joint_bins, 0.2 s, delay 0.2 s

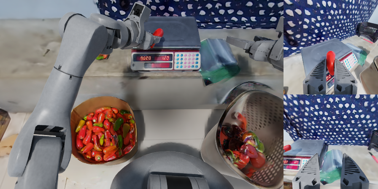R joints -6 -51 -25 -111 100 -55 -52, 719 -221 685, 85 11 -52, 12 -99 -2, 101. L joints -6 33 30 -86 -51 70 -7, 764 115 635, 66 -42 -62, -51 -86 4, 32. Base. Camera 237 140 1117, 46 3 -89, 6 -100 0

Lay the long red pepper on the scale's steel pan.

128 128 128 128 128 128 128 217 107 115 150 162 117 118 142 60 128 128 128
